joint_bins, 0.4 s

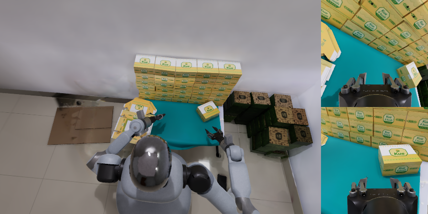R joints -115 40 65 115 41 -23 -28, 397 -379 96, 74 34 -58, 43 -90 0, 58. L joints 55 -62 2 -124 -102 25 -58, 463 -16 123, 61 -52 -60, 0 -75 66, 40. Camera -105 -27 1303, 47 2 -88, 9 -100 2

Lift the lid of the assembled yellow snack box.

135 118 122 116 131 132 123 129 110 110 141 149 120 113 128 79
